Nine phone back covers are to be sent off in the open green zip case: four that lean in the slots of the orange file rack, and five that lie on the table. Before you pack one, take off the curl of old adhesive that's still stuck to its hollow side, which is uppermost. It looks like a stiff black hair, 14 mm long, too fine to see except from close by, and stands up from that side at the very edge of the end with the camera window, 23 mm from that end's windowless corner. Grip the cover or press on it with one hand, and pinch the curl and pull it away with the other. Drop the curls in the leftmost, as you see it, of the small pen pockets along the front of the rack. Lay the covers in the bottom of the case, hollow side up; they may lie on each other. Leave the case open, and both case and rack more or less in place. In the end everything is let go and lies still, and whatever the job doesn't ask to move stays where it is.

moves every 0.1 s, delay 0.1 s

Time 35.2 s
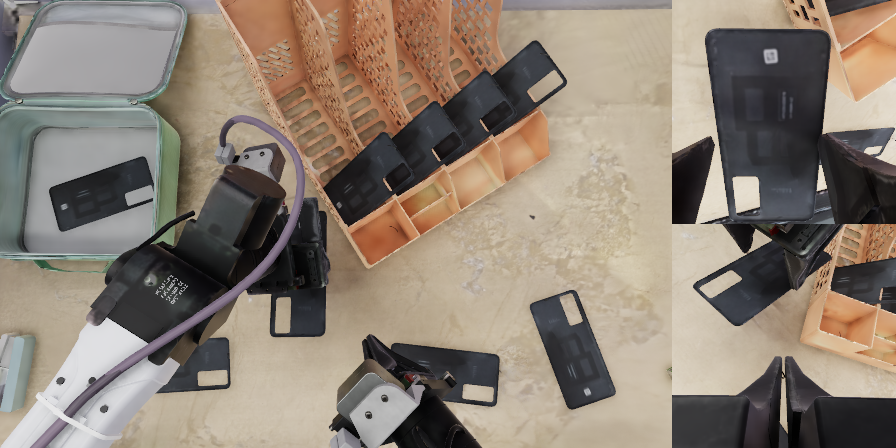C583 R506631239442546567567481571002 L482650259527593526596471503076

R499523547482488497499 L431487521514549504490
R498521545482487498499 L434486522514550503490
R497516546485488500499 L435484525514550503490
R497514546487489501499 L436487528514550502490
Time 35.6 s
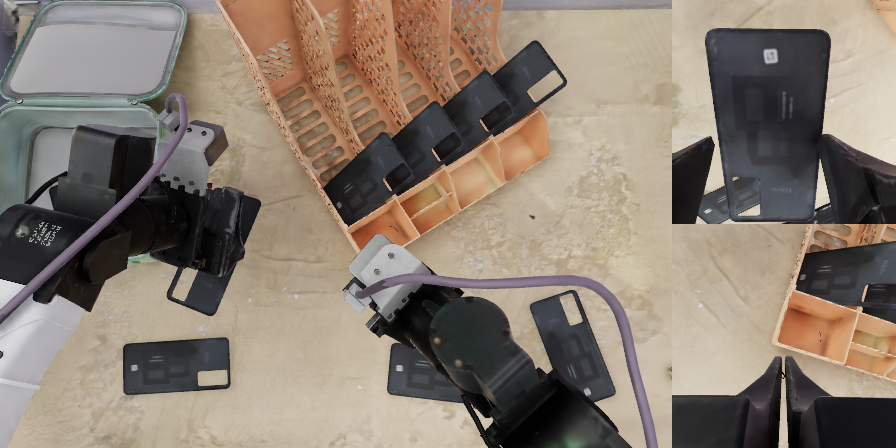C583 R510639257444560557566490575002 L456649267530593523592479466076

R495518537491491502499 L436492526512550503490
R493521528495493503499 L436493524511550503490
R492527514497493503499 L437492524511550502490
R490529509500494503499 L438491523511549502490
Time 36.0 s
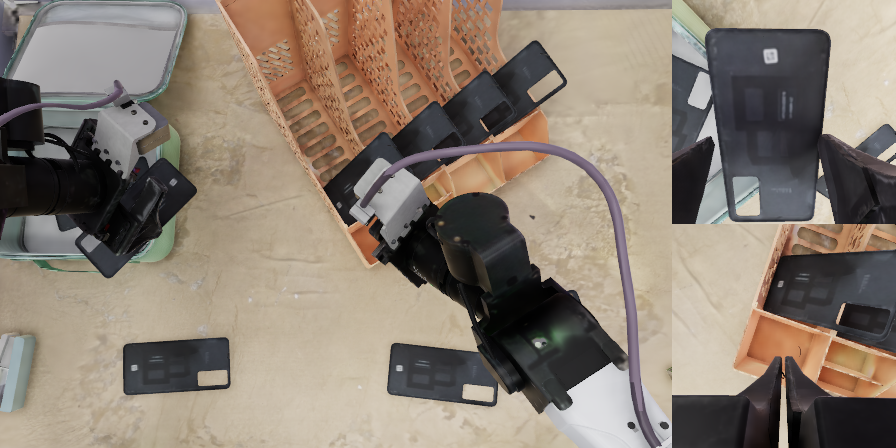C583 R511646269444566549563497577002 L431648276532593519571490431076

R491530507500495503499 L445495526512541501490
R495536503499496502499 L453501529513534501490
R496530501498497502499 L474517525511523500490
R497521501499497502499 L490531521509516498490
